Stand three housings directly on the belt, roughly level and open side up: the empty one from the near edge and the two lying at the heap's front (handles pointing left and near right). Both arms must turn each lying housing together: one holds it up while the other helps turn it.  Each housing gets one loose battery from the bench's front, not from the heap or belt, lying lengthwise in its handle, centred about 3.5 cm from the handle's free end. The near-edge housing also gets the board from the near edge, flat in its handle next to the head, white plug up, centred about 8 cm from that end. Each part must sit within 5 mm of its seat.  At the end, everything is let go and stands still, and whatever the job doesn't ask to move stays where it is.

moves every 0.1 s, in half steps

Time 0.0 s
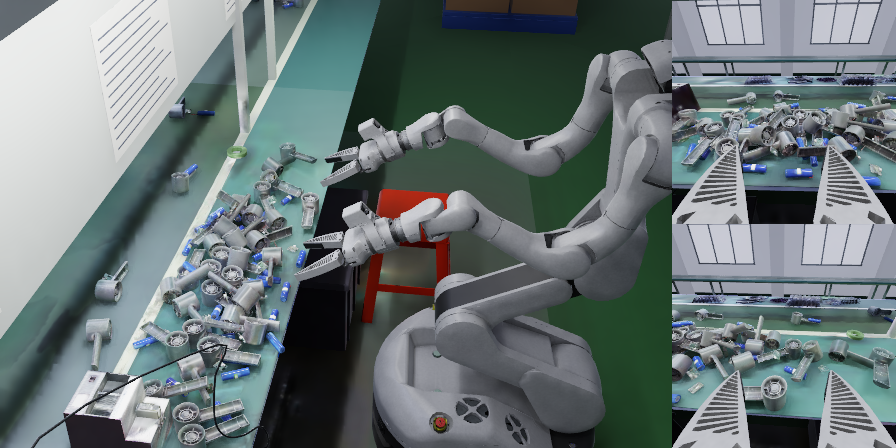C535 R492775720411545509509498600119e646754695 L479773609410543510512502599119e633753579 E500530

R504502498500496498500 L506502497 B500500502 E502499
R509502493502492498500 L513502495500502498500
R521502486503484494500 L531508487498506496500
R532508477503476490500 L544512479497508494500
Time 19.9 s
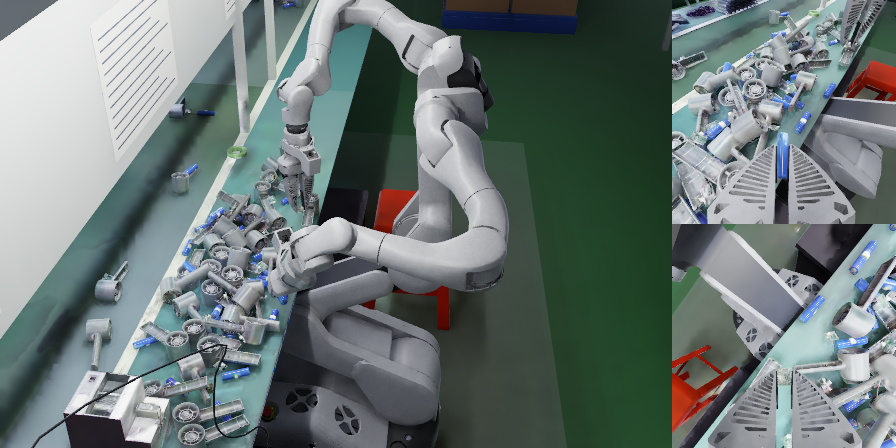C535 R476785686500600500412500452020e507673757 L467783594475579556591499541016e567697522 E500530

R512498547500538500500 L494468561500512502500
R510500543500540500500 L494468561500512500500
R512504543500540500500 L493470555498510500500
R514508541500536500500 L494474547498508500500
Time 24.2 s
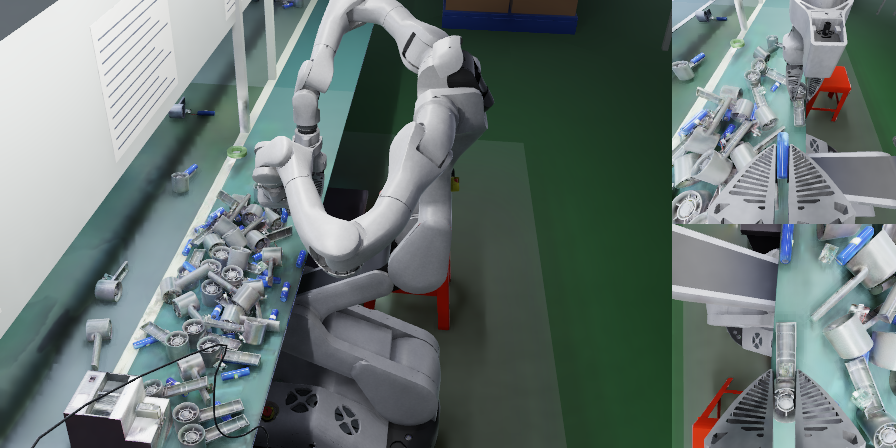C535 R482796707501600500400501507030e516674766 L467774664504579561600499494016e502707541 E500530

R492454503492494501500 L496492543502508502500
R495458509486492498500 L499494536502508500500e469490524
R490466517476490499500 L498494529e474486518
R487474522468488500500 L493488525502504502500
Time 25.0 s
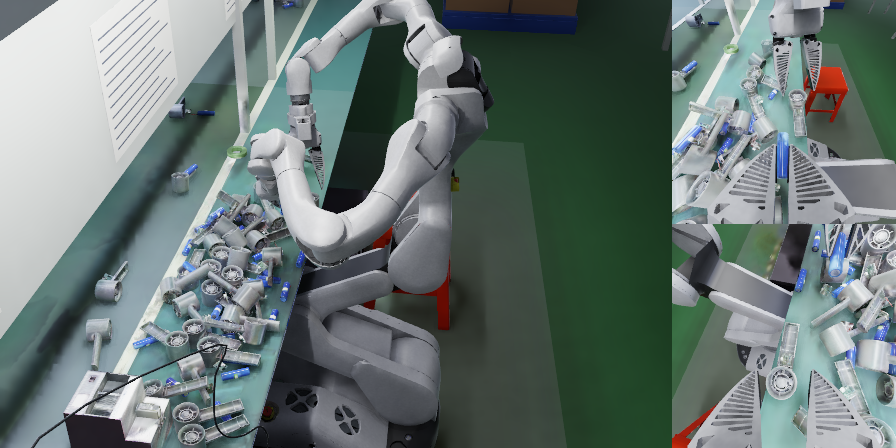C535 R481786714508592463401504488074e547678779 L467773672507579561599499489016e495706547 E500530

R495496523478492499506 L503498504
R498498518482492498500e496498499 L503498504e497486496
R500496518479488497500e482494498 Le497484496
R495494525480488499500 L494494501
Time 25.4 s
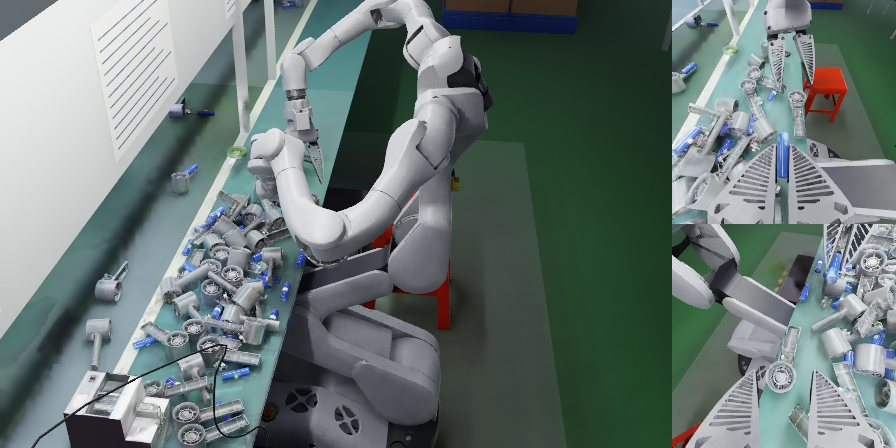C535 R480784718512585449402502480077e547680779 L467773672507579561599499489016e494704547 E500530

R500500514488494498500
R504502512490496497500
R501498510488494498500e473494496
R502500512488494498500e467494494
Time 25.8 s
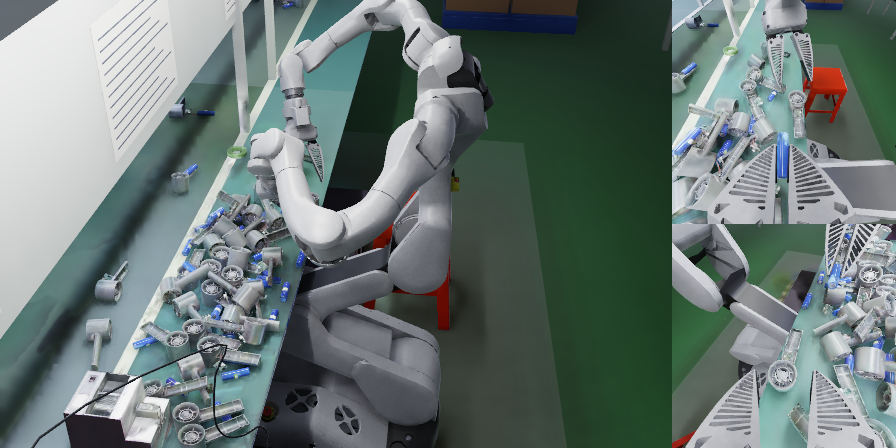C535 R480784720515580442403501477077e544682778 L467772672508579561599499489016e494704547 E500530

R498500514490492497500
R502500512490494497500 Le497484496
R503502510492494497500 Le497482496
R503504506496496499500 L494496497
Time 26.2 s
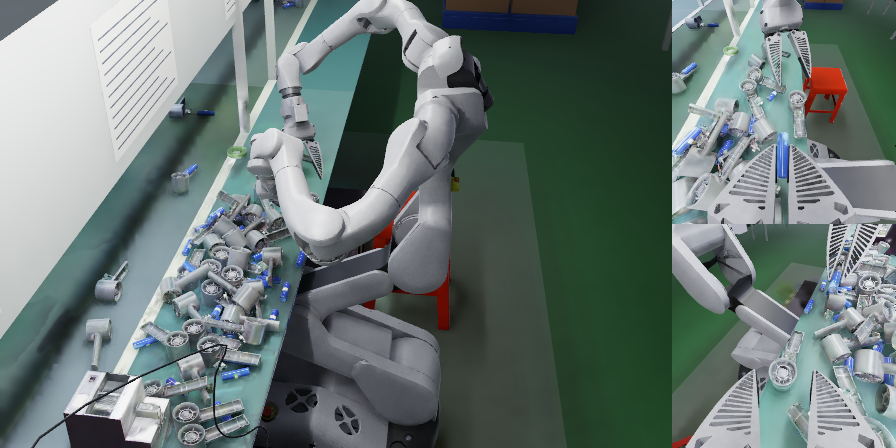C535 R480784722518576437404501473077e540683777 L467772672507579561599499489016e494702546 E500530

R500504502
hold
hold
hold
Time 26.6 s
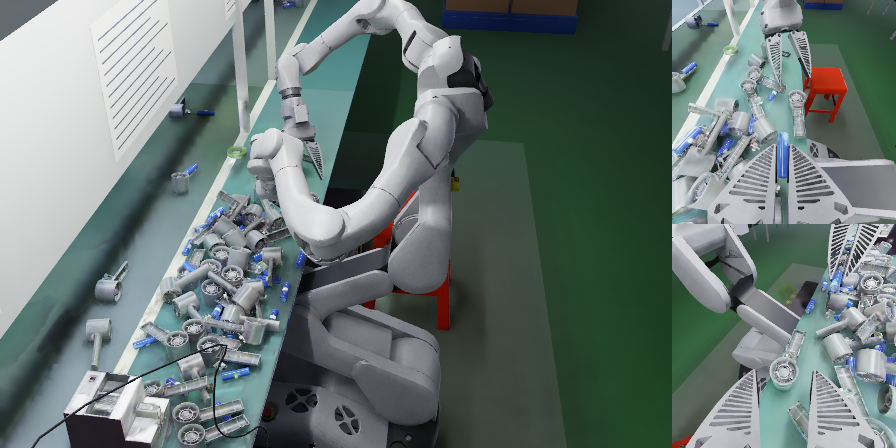C535 R480784722518576437404501473077e539683777 L467773672508579561599499489016e494702546 E500530

hold
hold
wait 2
R502504498
R501510496
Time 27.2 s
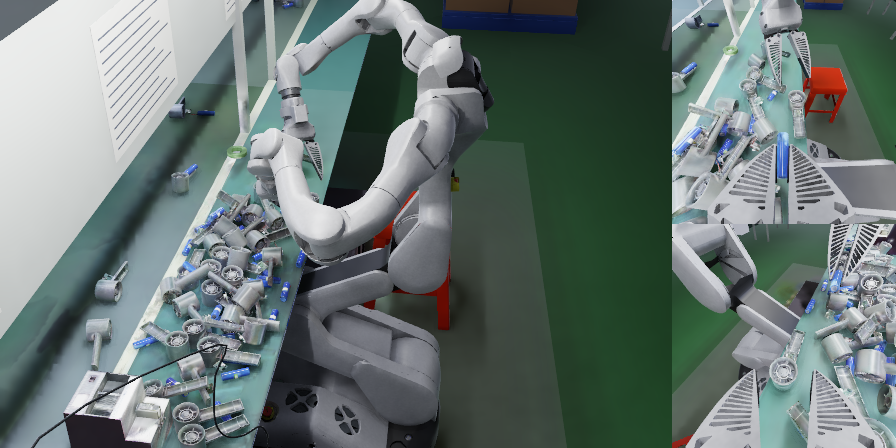C535 R480784722518576437404501473077e539683777 L467773672508579561599499489016e494701546 E500530

R503524490
R506534485
R510544485
R511548480
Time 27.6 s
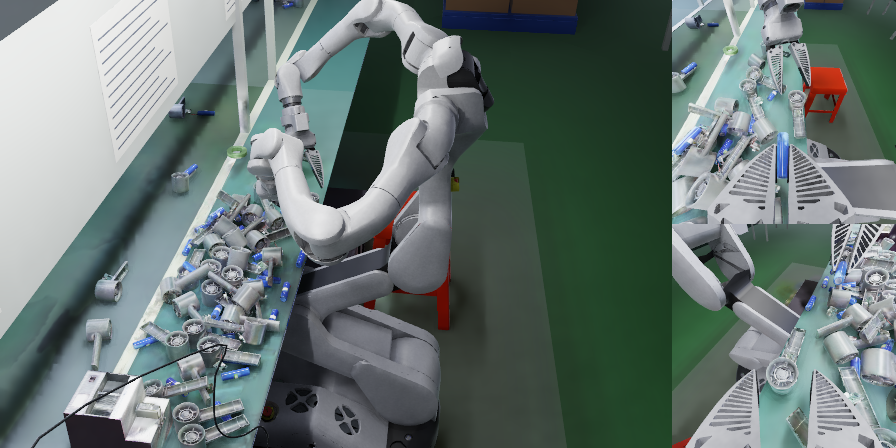C535 R481791719518576437404500473077e537685777 L467773672508579561599499489016e494701546 E500530

R512546482
R510542483
R508532487
R507526491
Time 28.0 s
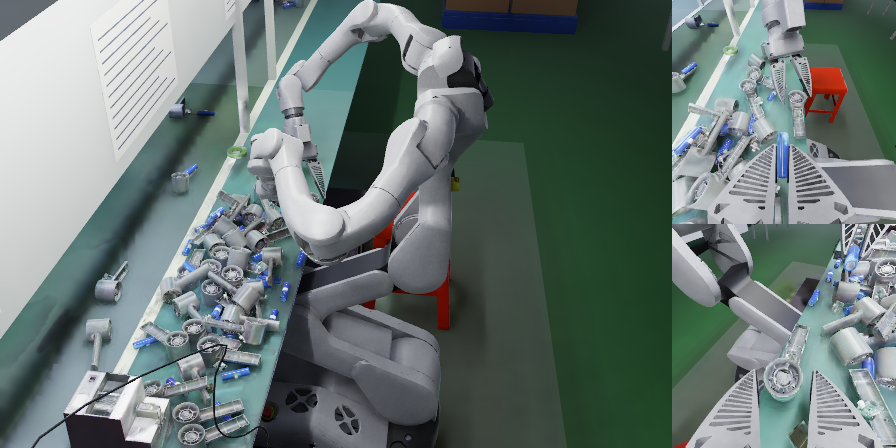C535 R482797716518576437404501473077e535687776 L467773672508579561599499489016e494701546 E500530

R503516496
R502512498
R500506500500500500467
R500504502500500500467
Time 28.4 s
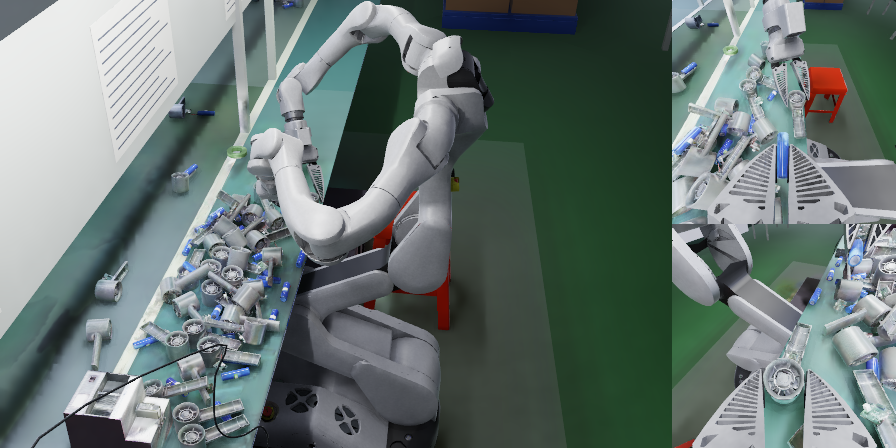C535 R483799715519575437404501473059e535688776 L467773672508579561599499489016e494701546 E500530

R500502502500500500484
R500502502500500500489
R500502502502500500489
R500502502502500500489
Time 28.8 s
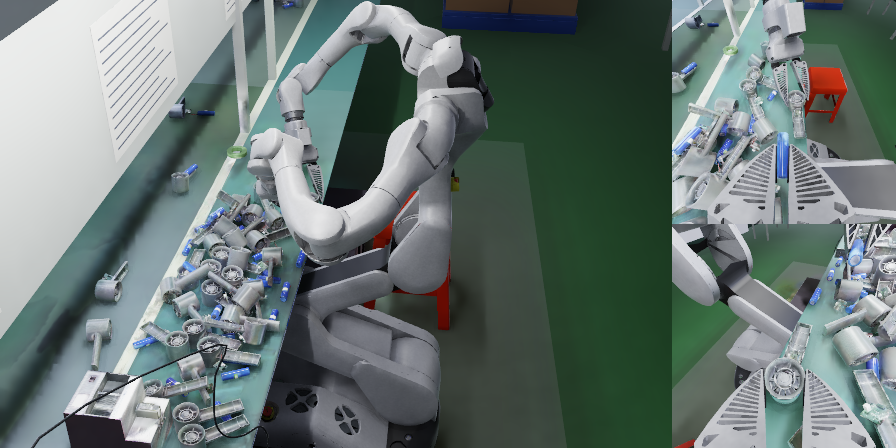C535 R483799715519575437404501473056e535688776 L467773672508579561599499489016e494701546 E500530

R500502502
hold
R500496502
R500492502
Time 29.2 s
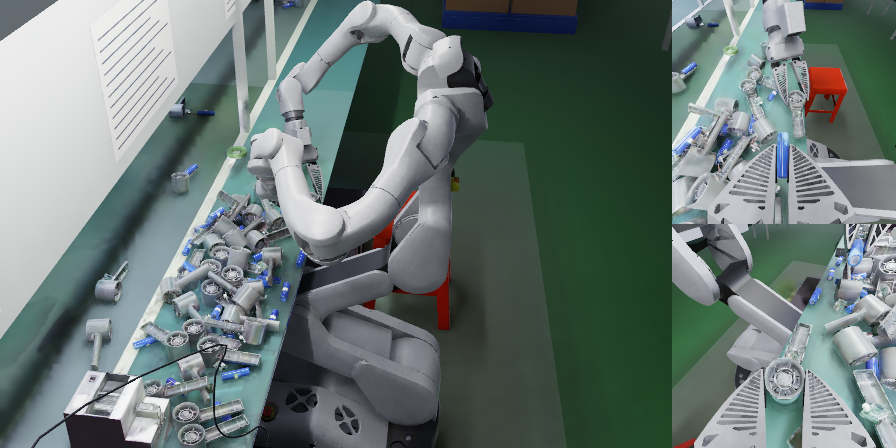C535 R482799715518576437404501473056e535688776 L467773672508579561599499489016e494701546 E500530

R498474500
R500460498
R489444491498502500490
R480434485
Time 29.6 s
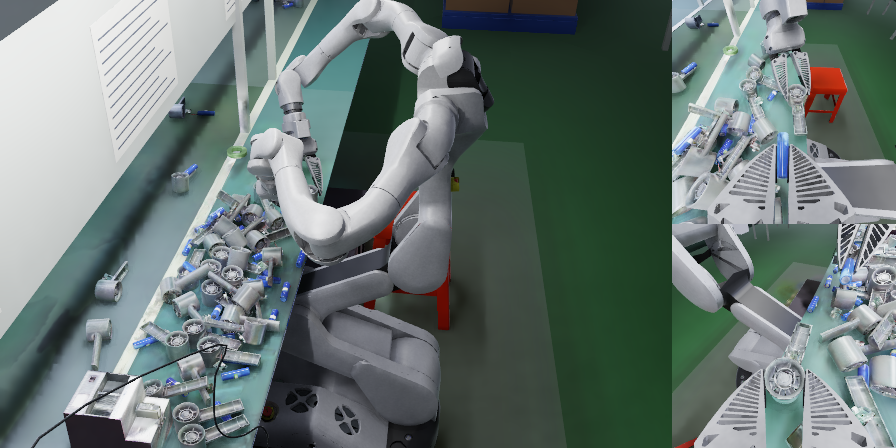C535 R482791714519576437404501473056e536684776 L467773672508579561599499489016e494701546 E500530

R473446477498504502490
R466458472
R468476474500504500490
R473488477
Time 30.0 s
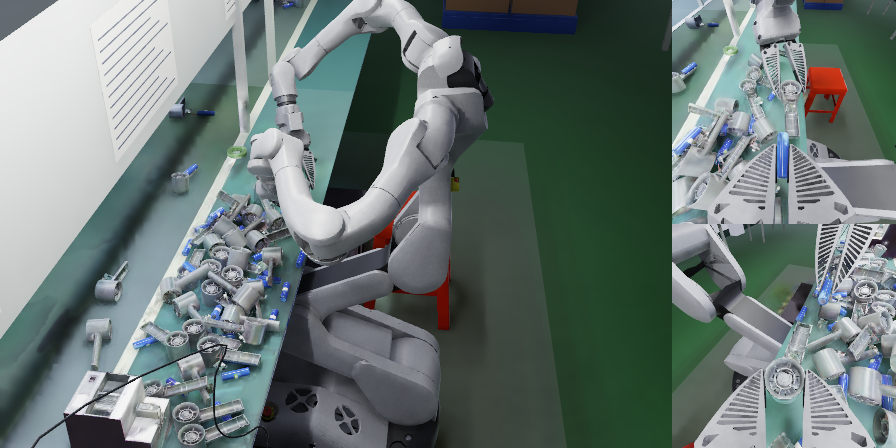C535 R476784710517576437403501475056e535681776 L467773672508579561599499489016e494701546 E500530

R481496480
R484498484
R486500488498502500490
R486500488
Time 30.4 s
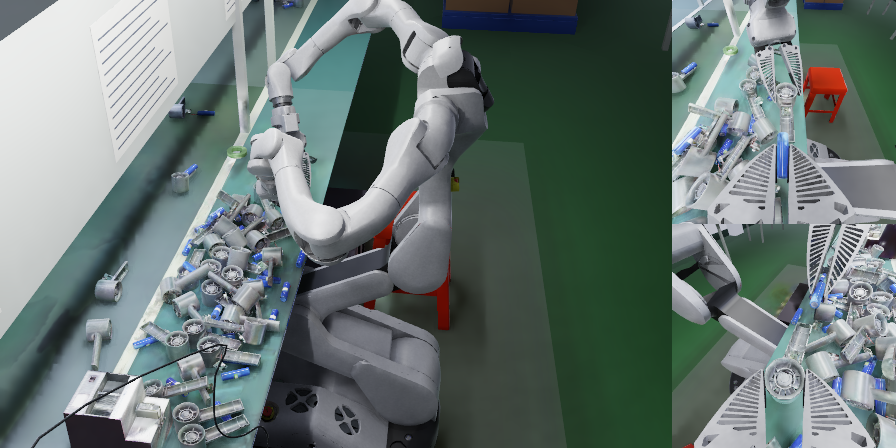C535 R473784708517576437403500475056e532681775 L467773672508579561599499489016e494701546 E500530

R488500487e487490494
R491498491e489488495
R491496493
R488496489
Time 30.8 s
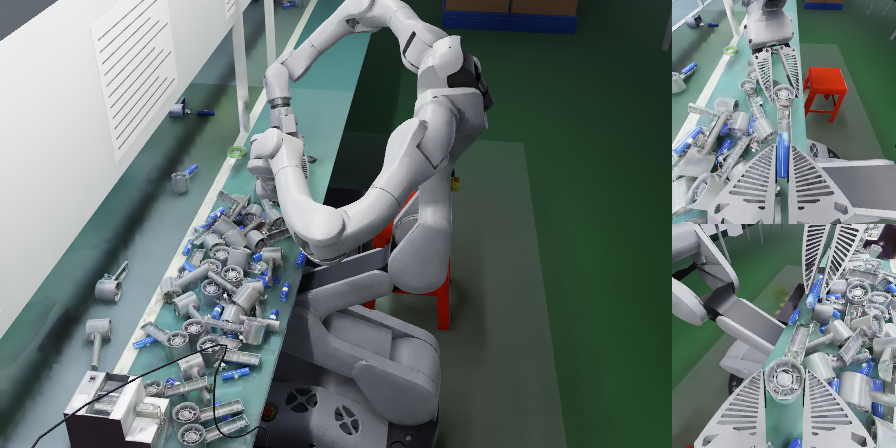C535 R472784706517576437403500475056e530680774 L467773672508579561599499489016e494701546 E500530

R491498491500502500490
R495498493
R497498494
R497498496
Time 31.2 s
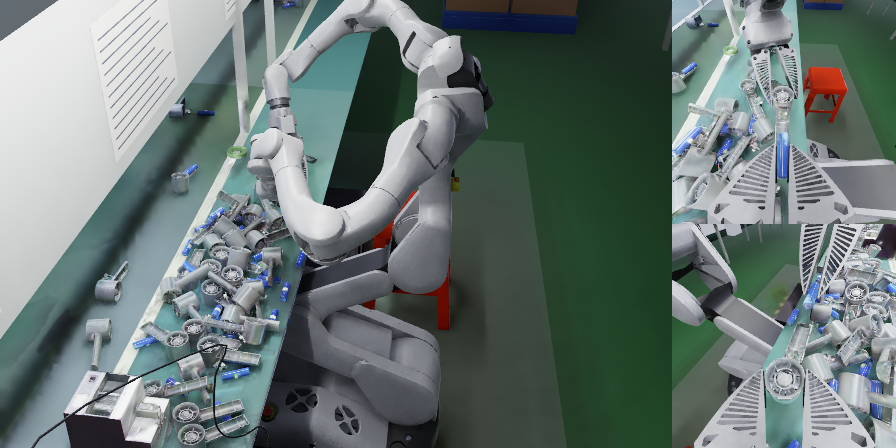C535 R471785706516576437403501476056e529680774 L467773672508579561599499489016e494701546 E500530

R498498498
R498498498
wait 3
L499504508
L500506514502500500500
L500510528504500501500
L503516540508498501500
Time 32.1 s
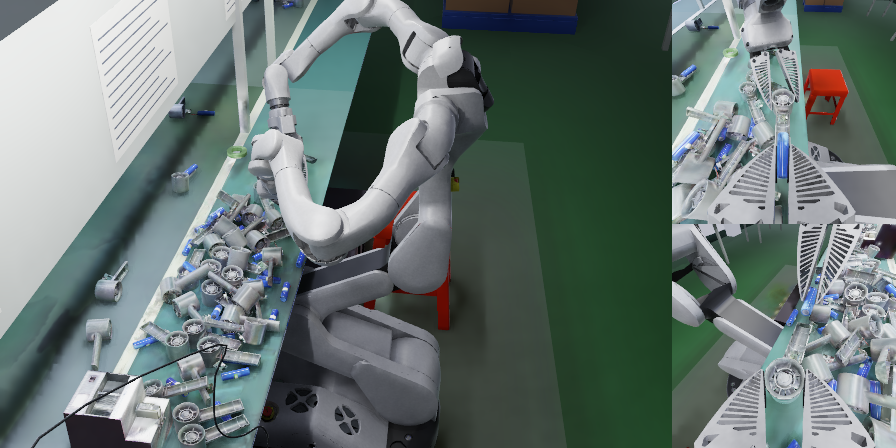C535 R471784705516576437403500476056e529680774 L467774676507577563599500489016e493704548 E500530

L506522548508498501500
L506522544508500499500
L505520538
L501512522
